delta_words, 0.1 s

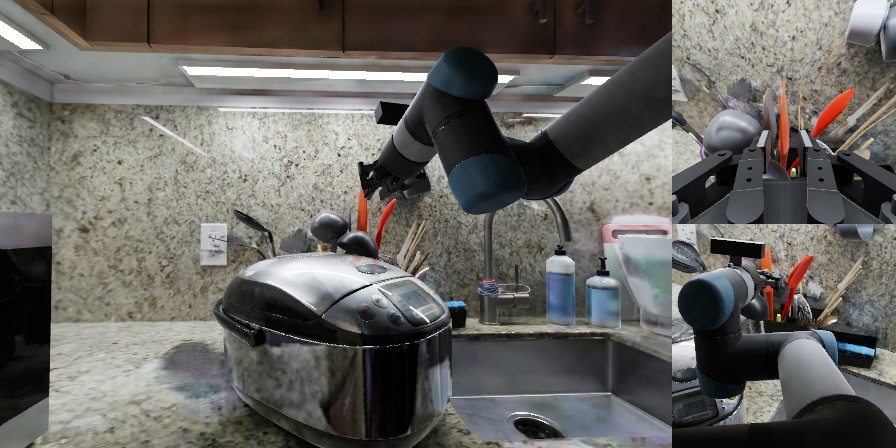R 82 -70 642, -26 40 88, 96 0 29, 25. Camera 253, 0 -1 100, 100 0 0

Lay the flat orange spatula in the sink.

R left 6 down 15 away 21 tipaway 0 close 1
